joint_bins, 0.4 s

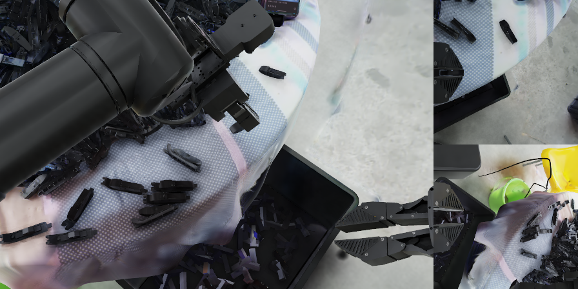R joints -44 -76 52 -132 -51 40 36, 376 -119 91, 11 66 -75, 98 -18 0, 19. L joints -85 21 -85 -69 57 60 -28, 590 6 53, 20 -38 -90, -88 -48 0, 10. Camera 225 63 650, 47 -1 -89, -1 -100 0

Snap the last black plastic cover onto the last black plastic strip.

128 128 128 128 128 128 128 45 128 129 128 127 128 128 128 0
